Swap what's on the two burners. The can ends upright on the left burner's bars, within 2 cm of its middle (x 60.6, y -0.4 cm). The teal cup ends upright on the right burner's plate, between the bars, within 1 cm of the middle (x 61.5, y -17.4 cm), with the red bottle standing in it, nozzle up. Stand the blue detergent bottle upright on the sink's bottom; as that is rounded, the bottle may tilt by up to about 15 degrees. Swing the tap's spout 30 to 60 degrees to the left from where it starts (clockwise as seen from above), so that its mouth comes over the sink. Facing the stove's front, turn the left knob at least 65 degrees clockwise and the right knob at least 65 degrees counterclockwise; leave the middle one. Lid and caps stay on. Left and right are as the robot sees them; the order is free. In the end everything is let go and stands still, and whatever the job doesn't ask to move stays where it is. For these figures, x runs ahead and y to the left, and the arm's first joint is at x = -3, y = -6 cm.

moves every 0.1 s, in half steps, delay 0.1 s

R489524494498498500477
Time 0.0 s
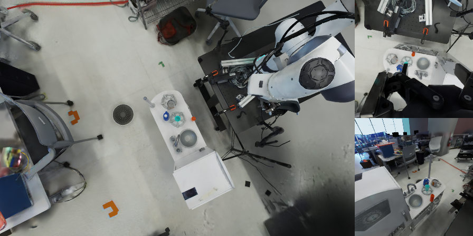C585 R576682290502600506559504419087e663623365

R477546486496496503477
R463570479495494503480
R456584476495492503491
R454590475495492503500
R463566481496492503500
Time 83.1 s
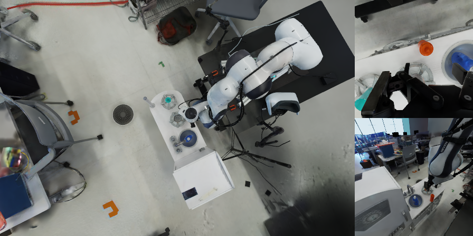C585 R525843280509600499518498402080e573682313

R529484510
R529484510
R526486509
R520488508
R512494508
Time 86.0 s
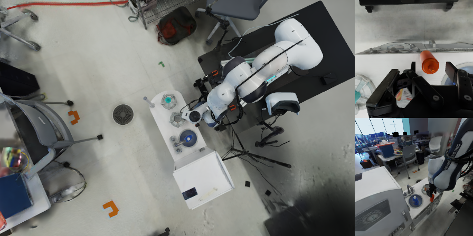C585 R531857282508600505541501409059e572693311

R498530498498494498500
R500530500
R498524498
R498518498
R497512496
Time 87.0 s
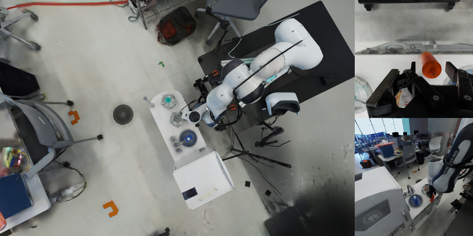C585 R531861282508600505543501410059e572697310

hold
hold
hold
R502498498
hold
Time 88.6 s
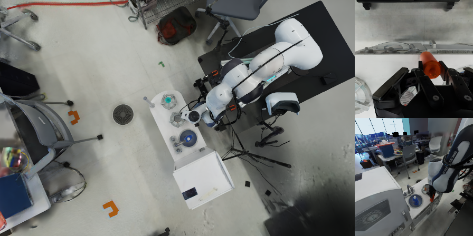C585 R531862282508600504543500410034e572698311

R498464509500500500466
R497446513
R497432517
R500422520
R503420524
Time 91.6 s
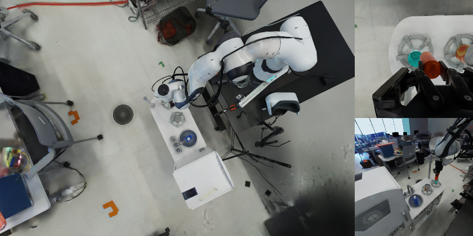C585 R485838316508600501542498409034e561691336

R475506517506496499490
R475504517506496499490
R475504519506496499490
R480504520505496497490
R483506518505496497490
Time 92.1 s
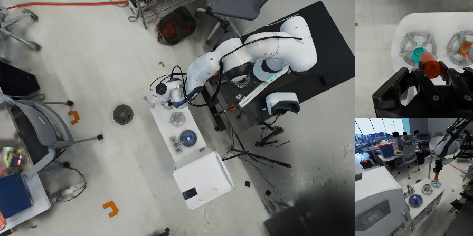C585 R481838317507600501542498409034e561693337

R489506515506498499490
R492506510
R493506507
R493504507
R493504507
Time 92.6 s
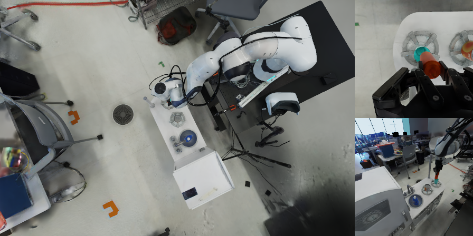C585 R480838318508600502542499409034e561694338

R495502505
R497502505
hold
hold
hold
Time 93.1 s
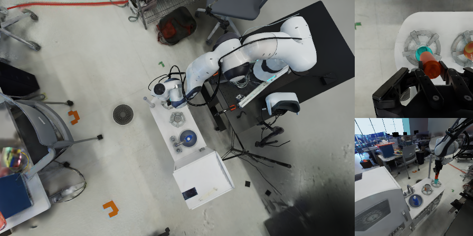C585 R480839319508600504543500410034e561696338

hold
hold
R503512504
R504526507
R501540506
R499548504
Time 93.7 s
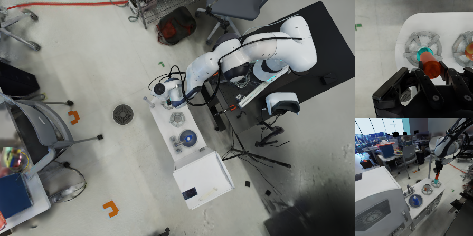C585 R480840320508600504542500409033e561697338

R494552501
R491552498
R491548498
R491544498
R491532498
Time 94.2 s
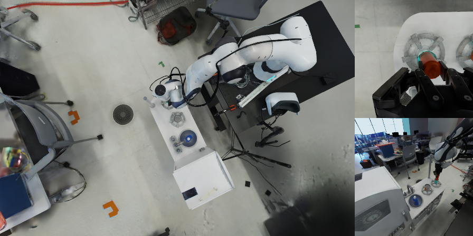C585 R481848320509599505542500409033e561704338

R491528498
R491524498
R492522500
R494522499
R496522499
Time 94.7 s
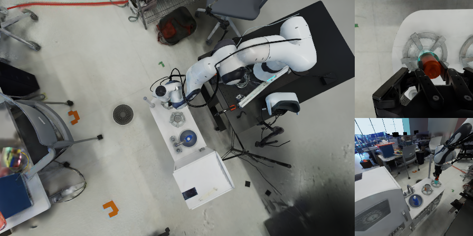C585 R481853320509600505542501409033e561709338

R496522499
R496518499
R496512499
R494508499
R494504499
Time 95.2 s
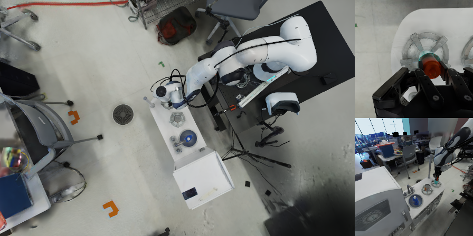C585 R481856320508600505542501409033e561713338

R496502499
hold
hold
hold
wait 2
R500502500498498500522
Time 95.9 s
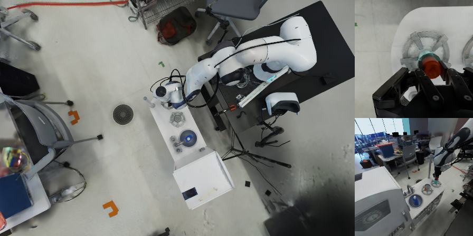C585 R480856320508600504542501409033e561713338

R500502500498498500522
R500500500498498498522
R500500500498498500515
R498478498498498500506
R497458495
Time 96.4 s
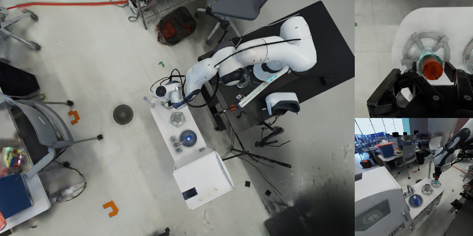C585 R480857321508600504543501410056e561713338

R499438494
R503420495
R527422501
R546434507
R559448508
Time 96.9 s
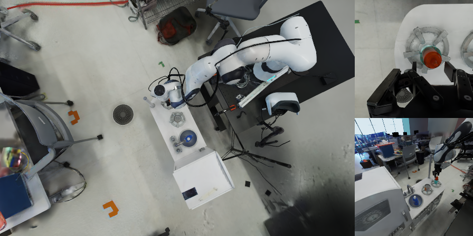C585 R477850320506600504543501410056e561708338

R559460510
R555466509
R549470510
R545470509
R543472510
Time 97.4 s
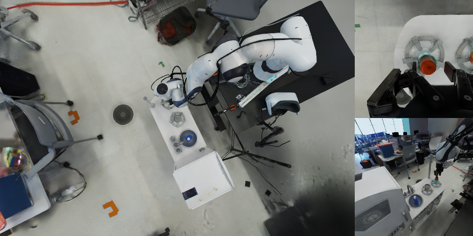C585 R483846322508600504543500410056e560699338

R540472508
R540472508
R534474507
R528476507
R524476505
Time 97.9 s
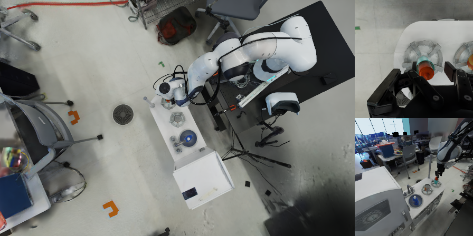C585 R487845323508600504543500410056e560696338

R519478504
R517478503
R517478503
R521482504
R526492505
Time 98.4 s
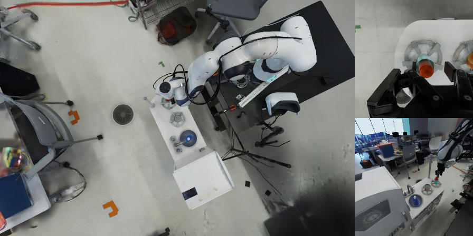C585 R486843322506600503543500410056e561694338

R526502505
R521508504
R513510502
R504508501
R496504499
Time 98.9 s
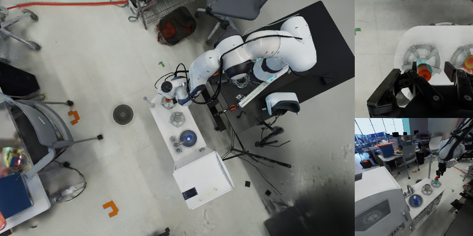C585 R490842323508600504543500410056e561690339

R494502499
R494502499
R494502499
R494502499
R494502499
R494502499
R494502499
R496504499
R498504498
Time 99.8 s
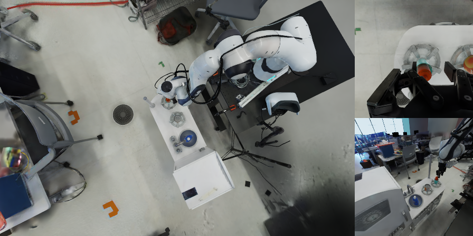C585 R489842323508600504543500410056e561690339

R500506500
R500506500
R502506500
R500504500
R502504498e500504498
R507508494497500496500e501504496
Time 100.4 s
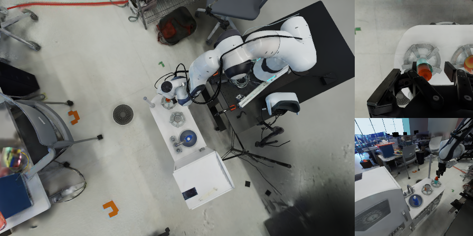C585 R489842323507600504543500410056e561691339

R516512491495500497500e502506489
R525520485493500495500e503508483
R534526479489500494500e505508474
R542530477487500495500e507510466
R547534480487500497500e510510459
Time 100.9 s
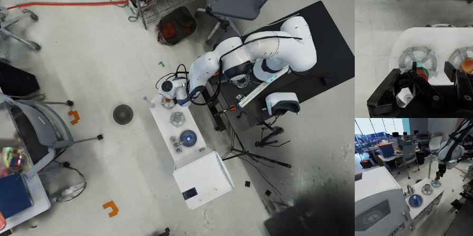C585 R493846321511599499544494410056e561693338

R551536488490500500500e511508455
R552536495490500502500e512508451
R554536505493502504500e514506448
R552534514495502507500e516506448
R550532525498502509500e518506447
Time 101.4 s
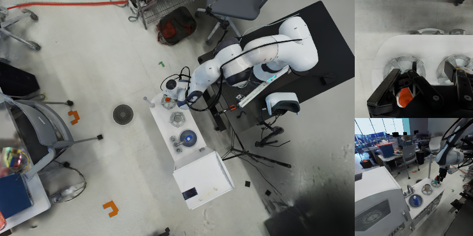C585 R502854317513598489543484411056e562697332

R548528533500502510500e518504449
R545524540504504511500e518504449
R542520547507504513500e519502451
R541516551509504514500e519502453
R537510554511502514500e520500457
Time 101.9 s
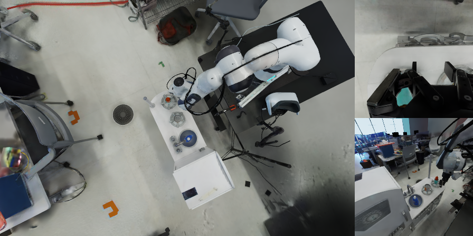C585 R510861320509598485543483411056e565700325

R534506554511502514500e518498460
R529500551513502512500e517496464
R522496547512504510500e514494471
R516492540512504508500e512492477
R511488533509504506500e509490482
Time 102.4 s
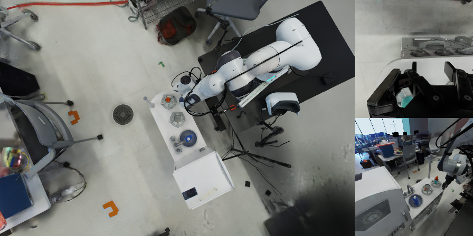C585 R515864325503599487544487411056e567702320

R508486527509502504500
R505486525509502504500
R505486525509502504500
R505486524507504503500
R506486519507504503500
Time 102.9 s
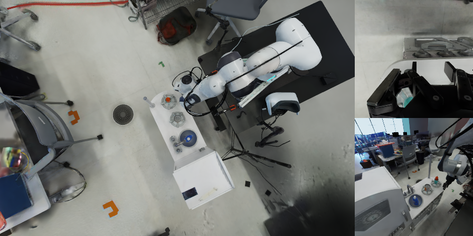C585 R515864327502599488544489411056e567702319

R504488511
R503488504
R502490500
R500490498
R500494498
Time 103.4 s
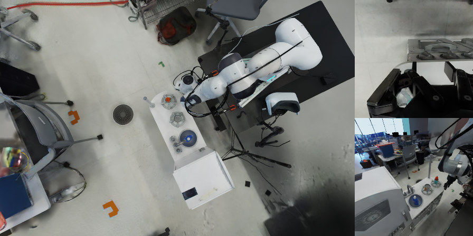C585 R516863329501600492543492410056e568701317

hold
hold
hold
hold
hold
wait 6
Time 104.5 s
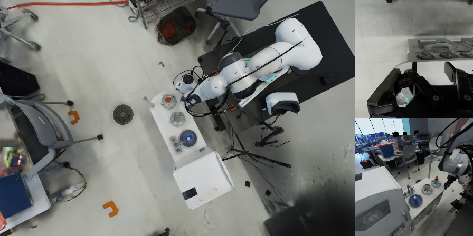C585 R516863329501600491542492410056e568700317

hold
R498502498
R496502499
R498522498498498500460
R500542498498500502460
R500566500498500502460
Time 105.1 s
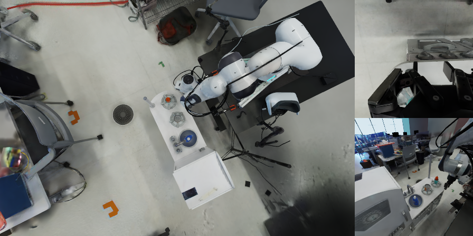C585 R517863329501600490543491410047e568701318

R501586504499500504460
R497596507501500506468
R495596507502500508478
R491576506502500508489
R487566505502500508500
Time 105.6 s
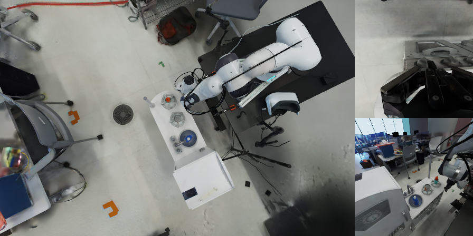C585 R519875328501599488542489410000e567711321

R485558505502500510500
R482550504502500510500
R485546505502500508500
R487542505504500507500
R487538505504502507500
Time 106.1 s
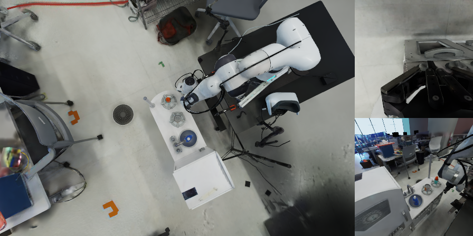C585 R518882328498599487543489410000e567719323

R486536503504502507500e504542520
R488530502504500507500e504536518
R486528503502500508500
R482524504502498508500
R485520505502498508500
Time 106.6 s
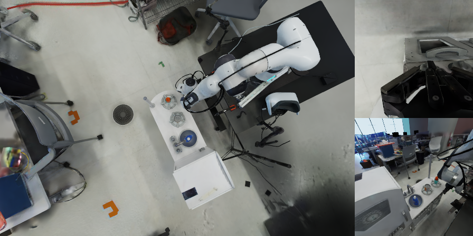C585 R517886328496599486542489410000e567723326

R487518505503498505500
R493516506
R495516505
R497514505
R497514505
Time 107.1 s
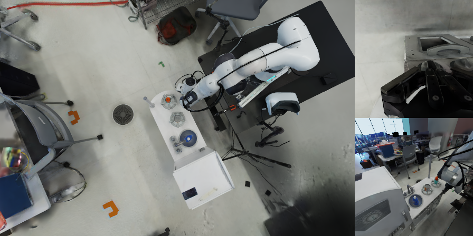C585 R516886328494599485542489410000e567724327

R499512504
R498510502
R500506502
hold
hold
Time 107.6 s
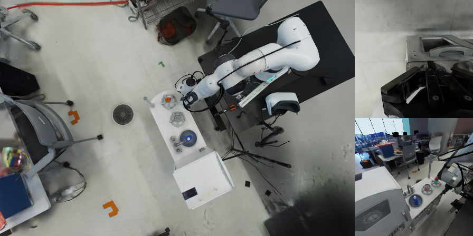C585 R515888328493599487543491410000e568726327

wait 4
R503498493
R503498485498502502500
R508500478
R509500472
R509502472
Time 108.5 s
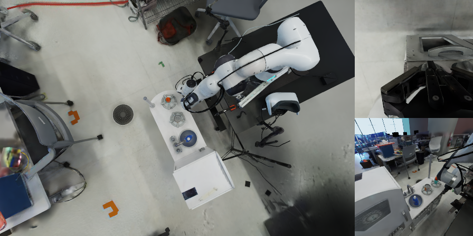C585 R516889327492599487543492410000e568726327

R507502474
R506504478
R505504483
R502510487
R500516490
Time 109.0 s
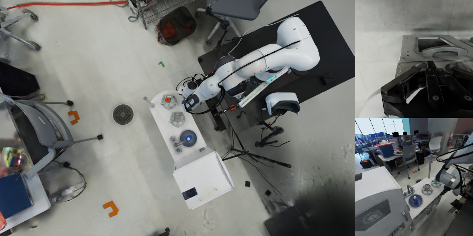C585 R517889323492599487544492410000e569727326

R498516492
R497520495
R495522497
R496522499
R494518501
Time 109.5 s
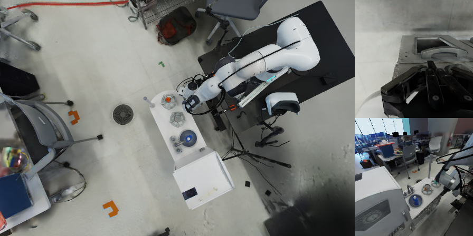C585 R518891322492599487544491410000e570729325

R494514501
R495510503
R493508504
R493506504
R493506504
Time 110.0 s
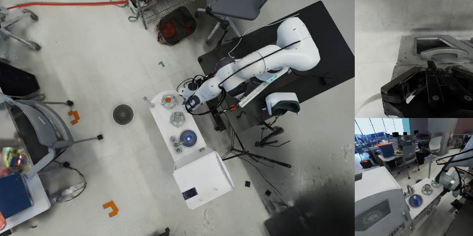C585 R518892322492599487543491410000e570730326

R493506506
R493504506
R493502506
R493502506
R493502506
